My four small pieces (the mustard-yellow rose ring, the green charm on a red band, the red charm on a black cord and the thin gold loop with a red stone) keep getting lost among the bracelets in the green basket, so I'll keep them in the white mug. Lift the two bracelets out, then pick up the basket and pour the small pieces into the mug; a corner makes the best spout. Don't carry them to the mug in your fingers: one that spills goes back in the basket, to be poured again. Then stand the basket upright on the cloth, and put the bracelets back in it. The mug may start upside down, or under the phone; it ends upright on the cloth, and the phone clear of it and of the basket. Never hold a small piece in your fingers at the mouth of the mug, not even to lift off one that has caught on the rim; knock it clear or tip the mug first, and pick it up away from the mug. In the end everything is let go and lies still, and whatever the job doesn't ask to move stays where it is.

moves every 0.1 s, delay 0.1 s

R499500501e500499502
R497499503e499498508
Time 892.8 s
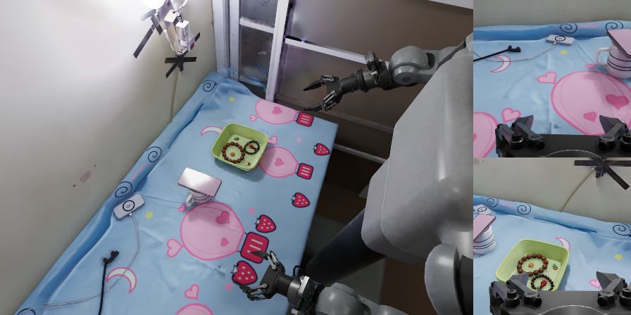C558 R552682419419558511512498599090e696615375 L500715293429556542552501586090e625646217

R494498507501500500500e498495516
R491497510502499501500e496492525
R487496512502498501500e494489533
R484497514502498500500e490487541
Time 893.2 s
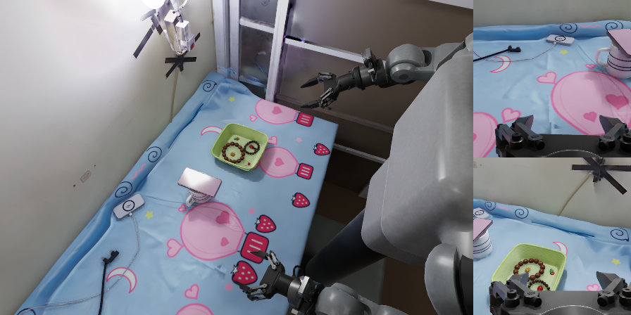C558 R550681422418557512512497599090e695613382 L500715293429556542552501586090e625646217

R478495516503498501500e486485548
R473495516503498501500e481483553
R469495515e474482557
R464494513502498501500e467481559
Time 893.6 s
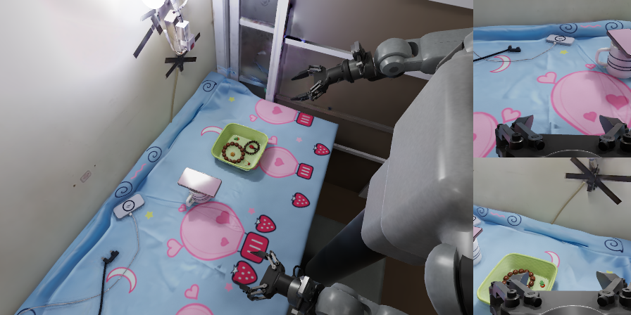C558 R541679429418555513512495599090e689607400 L500715293429556542552501586090e625646217

R458495511e460481560
R454498508501499501500e451482560
R449498504e443482559
R446501497500499500500e435484555
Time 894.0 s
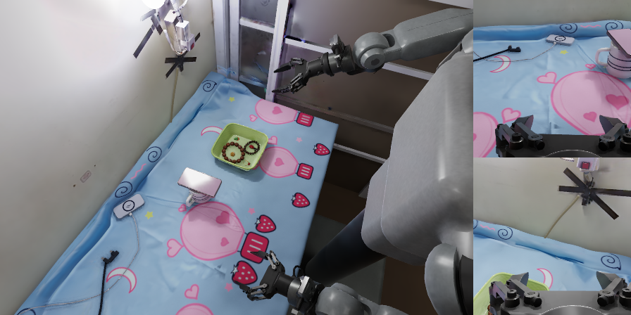C558 R525677436416553515514494599090e673600422 L500715293429556542552501586090e625646217

R443504491499500500500e428486550
R442507483498501499500e421489544
R442511476498501498500e416492536
R443514467497500497500e412496527
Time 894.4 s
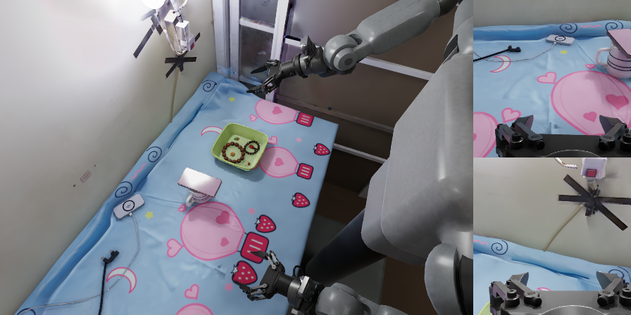C558 R504678435417553518519496598090e645595441 L500715293429556542552501586090e625646217

R446518460496501496500e410499518
R449519454497502496500e409502509
R455522445497502496500e409506500
R463527438496502494500e412508492
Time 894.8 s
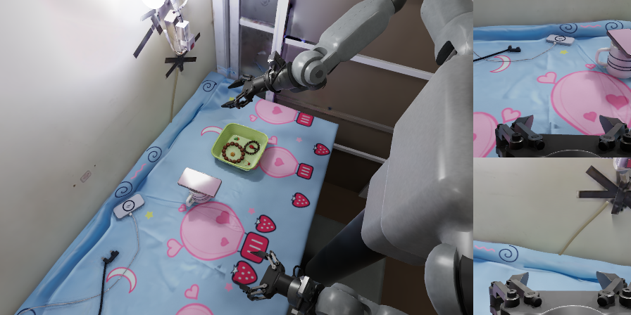C558 R484685422421558520525500597090e612595447 L500715293429556542552501586090e625646217

R470528434496502493500e417510484
R477527431496501492500e422512477
R485527429496501492500e428513472
R492525431497502492500e435514467
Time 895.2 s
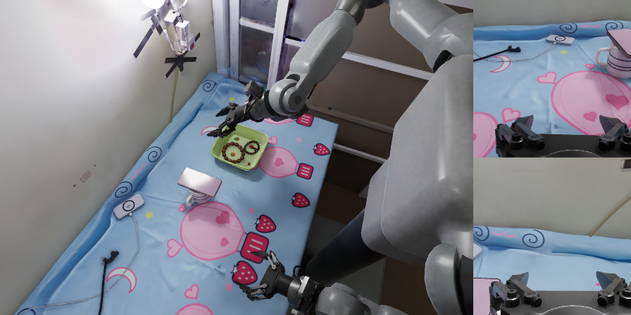C558 R475696399429568521531503595090e581599441 L500715293429556542552501586090e625646217

R500524431498502491500e441514465
R505522434498501491500e449514464
R508519438498500492500e457512465
R511516446498501493500e465511467
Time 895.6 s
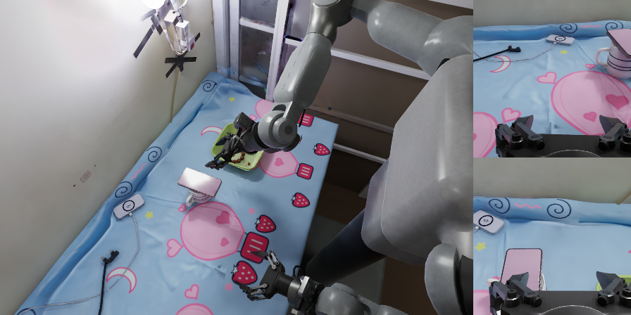C558 R476705376440577522536502593090e559604429 L500715293429556542552501586090e625646217

R512512454499501493500e471509471
R512509462499500494500e478508476
R508506472499500496500e485506482
R505504483e491504489
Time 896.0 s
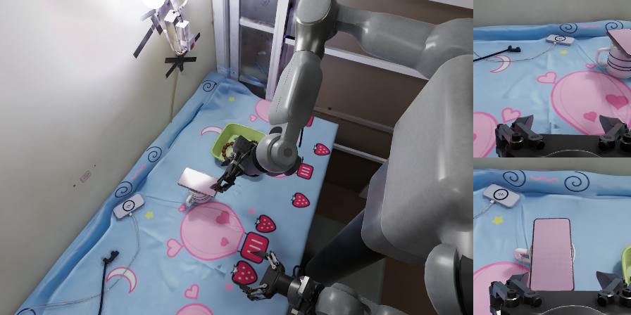C558 R480710360447582521537500593090e549607419 L500715293429556542552501586090e625646217

R502502493e496502495
R501501498
hold
hold
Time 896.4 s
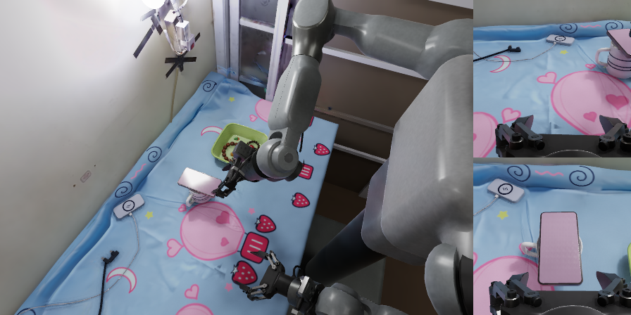C558 R481711357448583521537500593090e547608417 L500715293429556542552501586090e625646217

hold
R490507504
R479513508
R469519513
R464523515
R472523512
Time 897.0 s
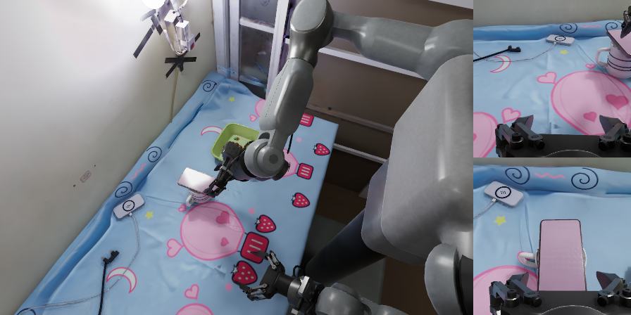C558 R472716360448583521537500593090e546610415 L500715293429556542552501586090e625646217

R483521508
R492515503
R496510502
R498504500500500500465
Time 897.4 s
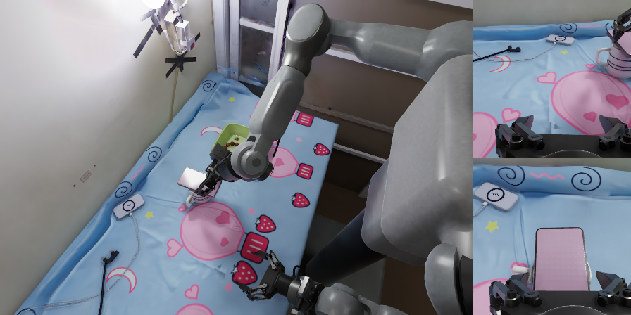C558 R465723363448583521538500593090e545613413 L500715293429556542552501586090e625646217

R500502499500500500465
R500500500500500500475
R500500500500500500485
R500492500500500500484e503502503
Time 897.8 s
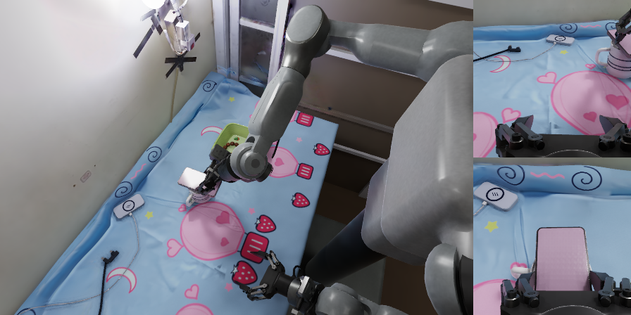C558 R465724363448583521538500593072e545614413 L500715293429556542552501586090e625646217

R499484500500500500484e503498505
R498480499
R498481501
R498488501
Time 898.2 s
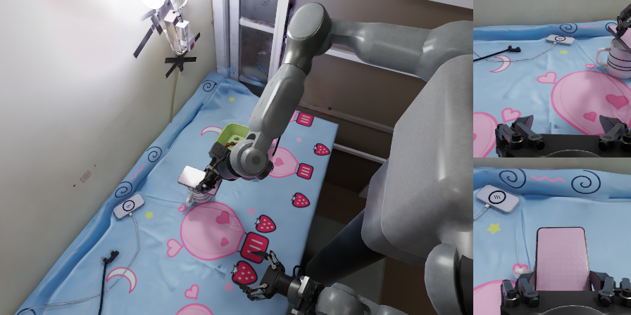C558 R466719363449583521538500593072e546613414 L500715293429556542552501586090e625646217

R498494502
R499497501
R499497501
R498497501
R498497501
R499498501
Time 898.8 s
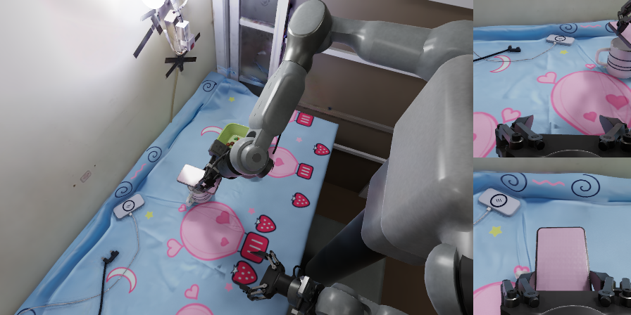C558 R465717363448583521538500593072e546612414 L500715293429556542552501586090e625646217

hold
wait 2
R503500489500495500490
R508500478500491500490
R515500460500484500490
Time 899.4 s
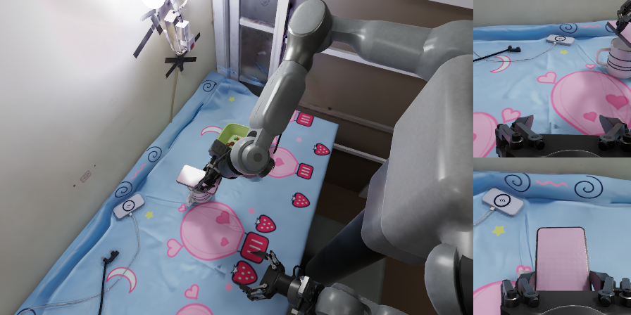C558 R466717361447583520534500594072e546612414 L500715293429556542552501586090e625646217

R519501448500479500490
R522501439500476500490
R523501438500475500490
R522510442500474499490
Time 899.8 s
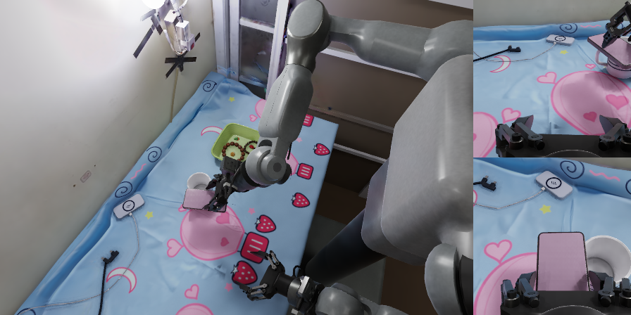C558 R472716341443582504506500600066e544611412 L500715293429556542552501586090e625646217

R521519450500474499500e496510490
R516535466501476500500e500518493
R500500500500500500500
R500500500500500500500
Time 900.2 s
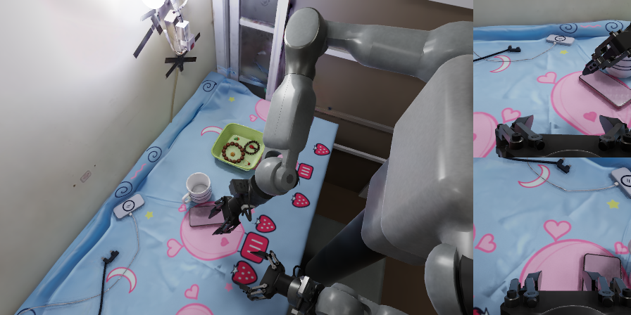C558 R477722325445582487476499597056e542613409 L500715293429556542552501586090e625646217

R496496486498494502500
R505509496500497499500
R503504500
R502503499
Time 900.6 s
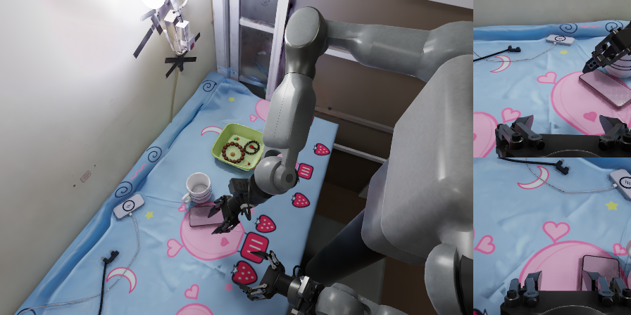C558 R476721324444581485474500596056e542613409 L500715293429556542552501586090e625646217

R502503499
R510511510500502499510
R516518523500505499510
R527529539501508498524
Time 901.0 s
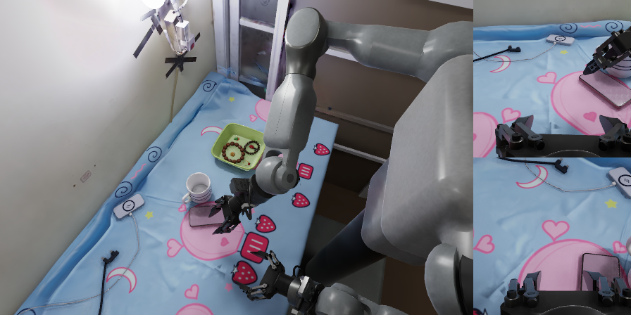C558 R478723326444581486476500597061e544614411 L500715293429556542552501586090e625646217

R532534547501510498519
R529530540501509497520
R522522530501507497511
R510510514500503499506
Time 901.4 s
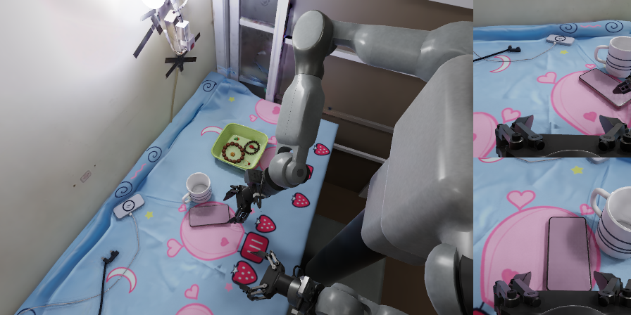C558 R487733340444583493488500599086e550618417 L500715293429556542552501586090e625646217

R506505506
R502501501
R502501500
R502501500
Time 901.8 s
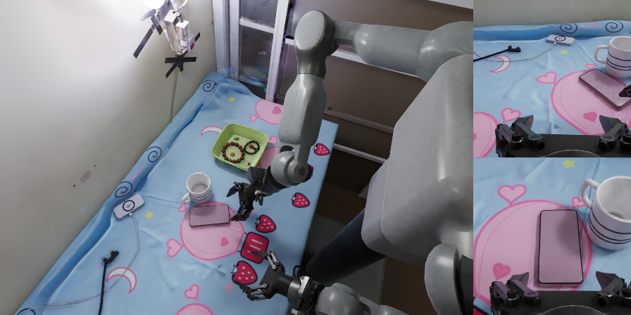C558 R489735343444583494489500599089e552619418 L500715293429556542552501586090e625646217

hold
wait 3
R488505498
R476510497
R464515496
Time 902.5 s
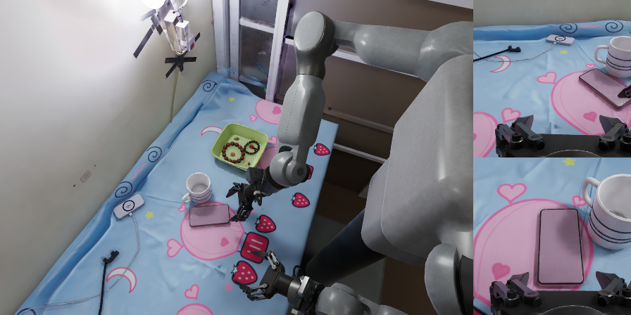C558 R487737343445583494489500599089e551620417 L500715293429556542552501586090e625646217

R460518494501501501500
R469519495
R481519494
R491514496
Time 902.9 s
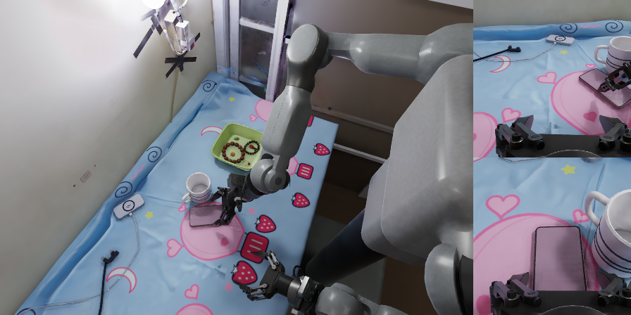C558 R474744342444583495490499600089e547624410 L500715293429556542552501586090e625646217

R494509497
R497503497500500500466e504509499
R498501498500500500466e506509502
R500500500500500500475
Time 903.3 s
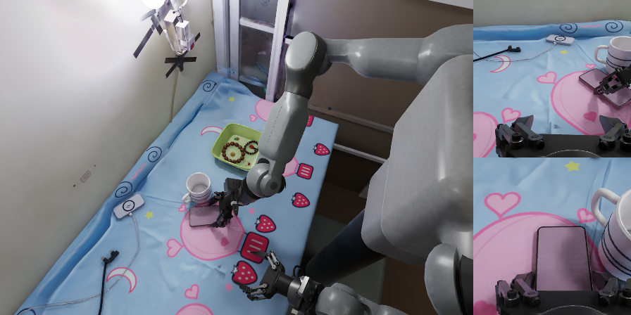C558 R472746341444583495490499599076e547627408 L500715293429556542552501586090e625646217

R500501502500500499485
R500493502500500499484
R500485502500500500484
R498480501
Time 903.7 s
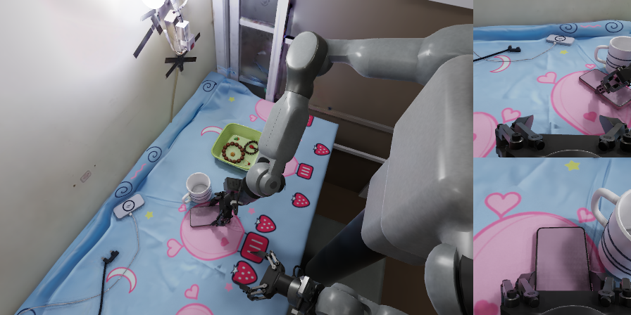C558 R473746341445583495490500599072e548627409 L500715293429556542552501586090e625646217

R496480500
R496487500e503499505
R497493500e503503503
R498498500
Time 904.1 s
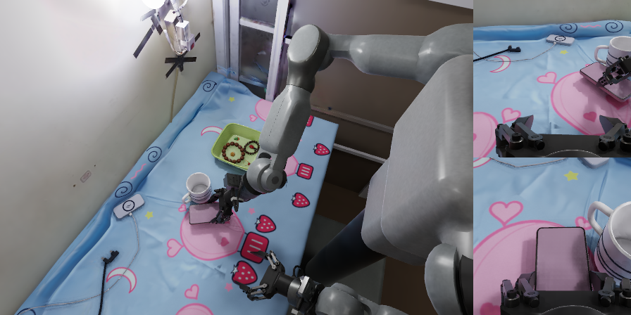C558 R473740341444583495489499599072e548625411 L500715293429556542552501586090e625646217

hold
R498498499
R498497499
R498498500
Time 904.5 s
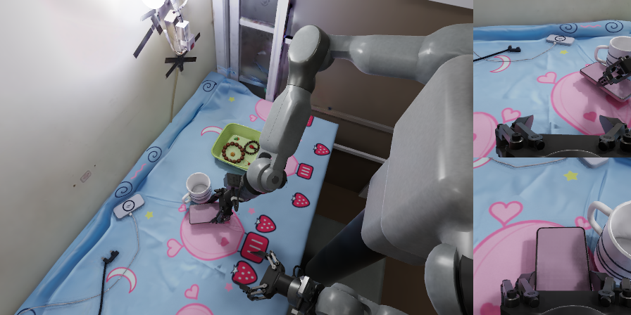C558 R473740341444583495490500599072e549625412 L500715293429556542552501586090e625646217

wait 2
R503499489500494500490
R507499479500488500490
R513500465500480500490
R517500455500475500490
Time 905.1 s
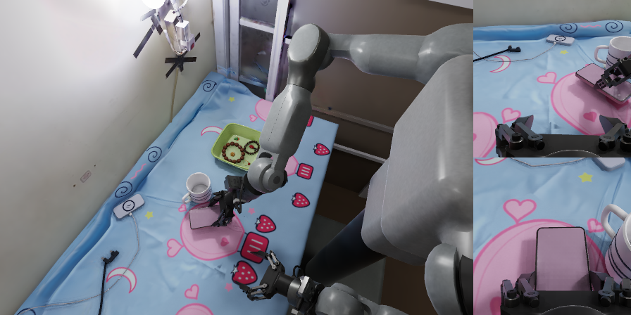C558 R474740336445583488478499597072e548624411 L500715293429556542552501586090e625646217

R516501458500477500490
R513502465501480500490
R507511481501489500490e498508493
R501518494500497500490e504517495
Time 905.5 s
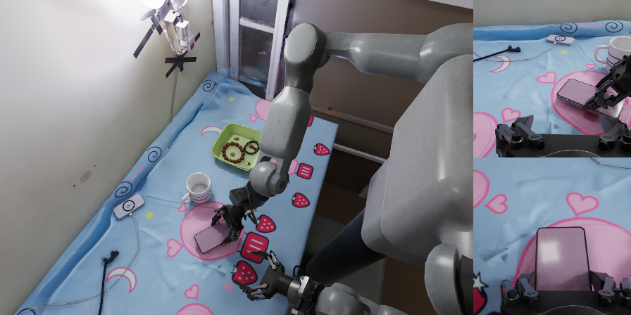C558 R479741321451583473450499587072e545622408 L500715293429556542552501586090e625646217

R502518499
R502514500
R500506498500500500516
R501502498500499500516
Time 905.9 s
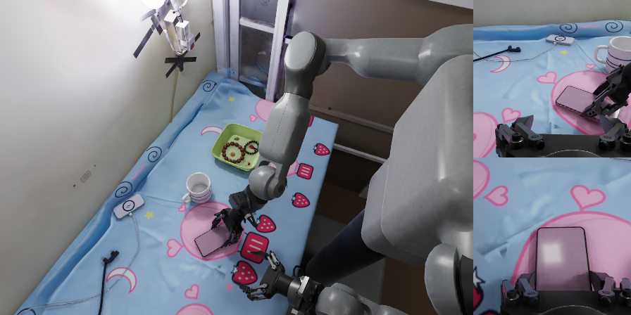C558 R479746321451583472449499586073e546626407 L500715293429556542552501586090e625646217

R502500498500499500514e504506502
R501501499e505506502
R503502499
R503503500
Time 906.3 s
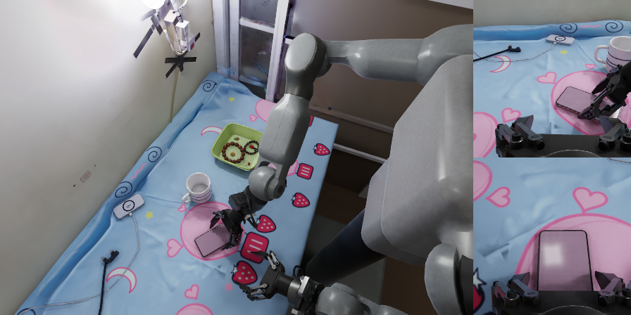C558 R479746320451583472448499586087e547627408 L500715293429556542552501586090e625646217

R502502501
R502502501
R501502501
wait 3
R504485503
R508470506
R511465526500500500500
R513469545500500499500
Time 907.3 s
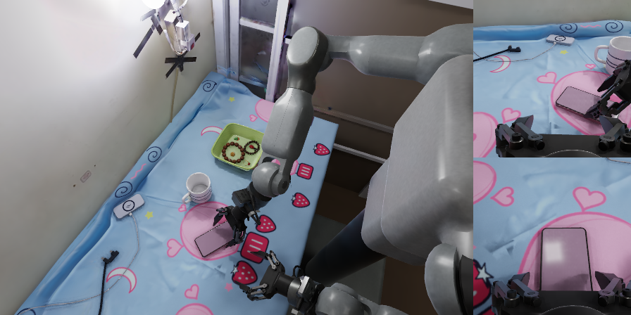C558 R483740322452583472448499586087e549623412 L500715293429556542552501586090e625646217

R516479564502500498500
R517483570
R518487573502501498500
R519490574502501498500
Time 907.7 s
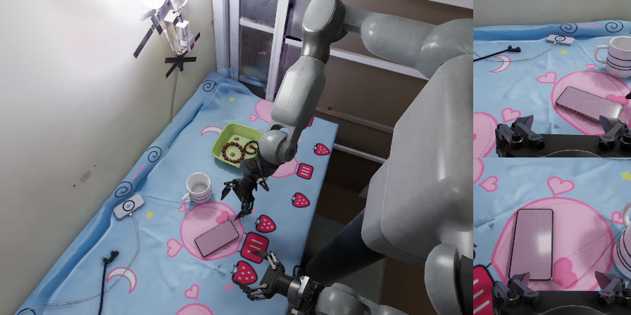C558 R490732344455585472447500585087e560612428 L500715293429556542552501586090e625646217

R518490573502501498500
R519491573502501498500
R518491573502501499493
R518493573502501498493
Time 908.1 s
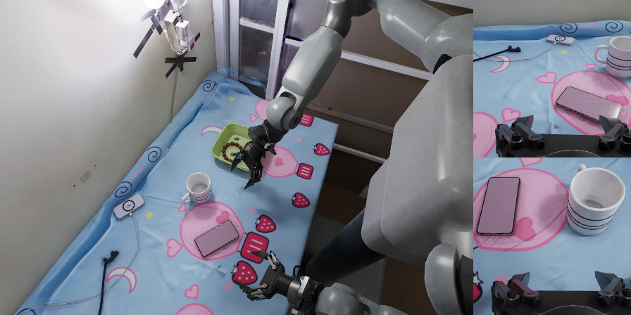C558 R499729371458587473446500584087e577601440 L500715293429556542552501586089e625646217

R519498571502501498460
R516500571502502499464
R513502555502502499460
R507501540502501500477e514491503
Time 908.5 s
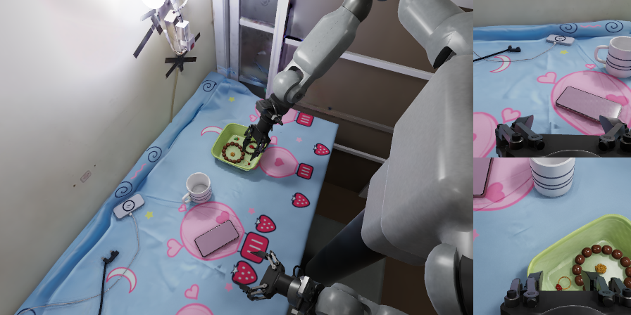C558 R507729397461589475446500584048e591595445 L500715293429556542552501586089e625646217

R502499518500500500488
R499498508
R498498501
R498499500
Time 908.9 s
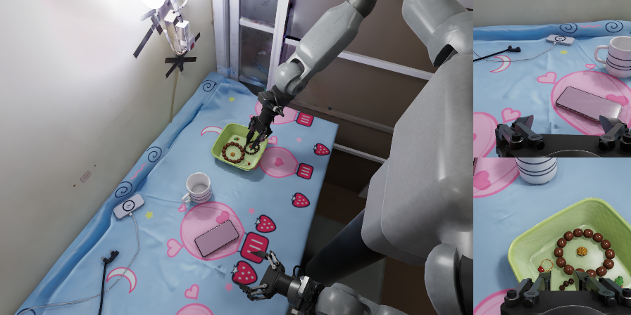C558 R509729404462589476447500585031e594593446 L500715293429556542552501586089e625646217

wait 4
R492508494500502500500
R486517489500504500500
R482528482500504500500
R481534480500504500500
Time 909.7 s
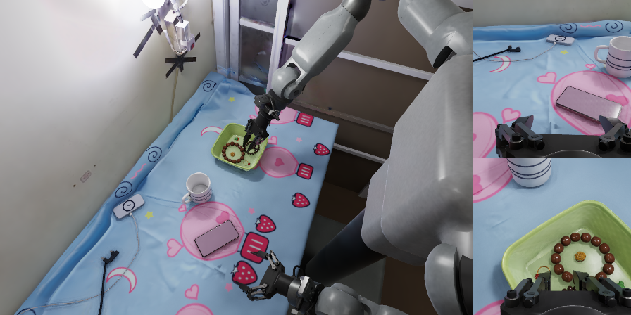C558 R504733402460589478451499587031e589596445 L500715293429556542552501586089e625646217

R486531483
R491525488
R495516494
R497510496
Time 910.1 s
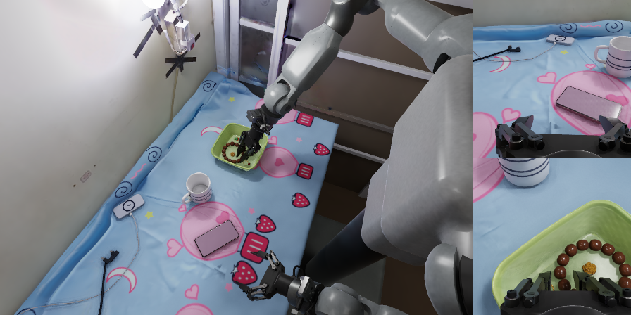C558 R499744398459589479453499588031e580603441 L500715293429556542552501586089e625646217

R498505497500500500470
R499503498500500500470
R500502498500500500481
R500502499500500500488
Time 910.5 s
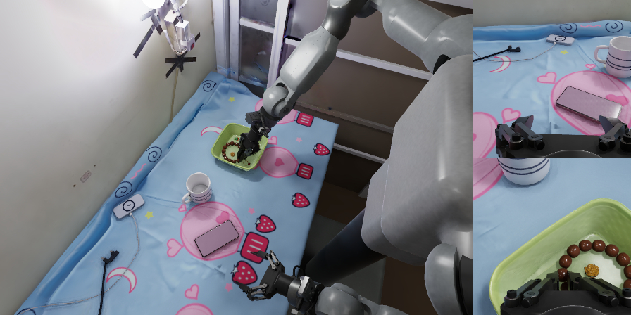C558 R498745397459589479453499588013e578604440 L500715293429556542552501586089e625646217

R500491499500500500488
R501481499500500500488
R500462500
R499449502
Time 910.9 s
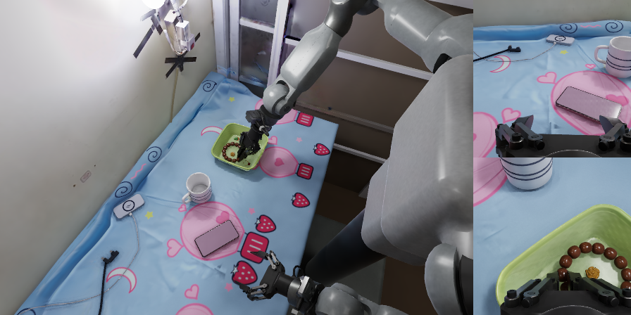C558 R499741396460589479453500588013e580601441 L500715293429556542552501586089e625646217

R497453502
R496462501
R499480500
R499492500
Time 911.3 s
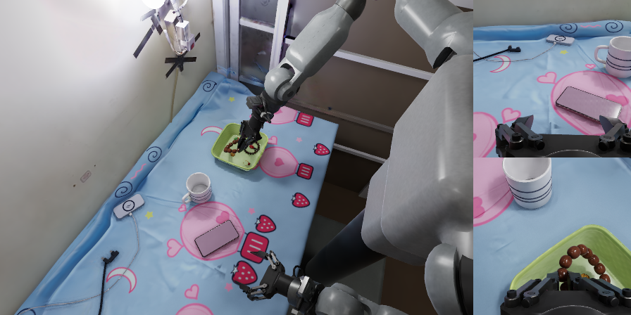C558 R498725397459589479453499588013e587593444 L500715293429556542552501586089e625646217

hold
hold
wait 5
R502487507
R504474513
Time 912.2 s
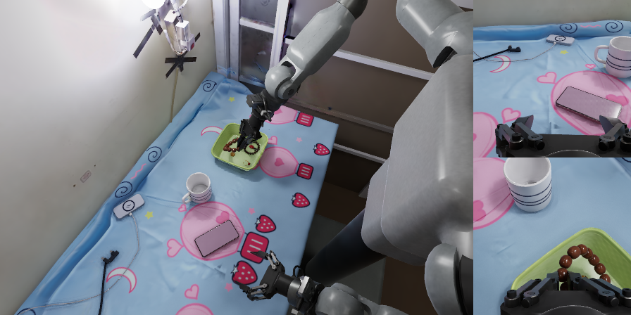C558 R499724397460589479453500588013e589592445 L500715293429556542552501586089e625646217

R509476535
R516486552
R522496568
R522498572e536493503
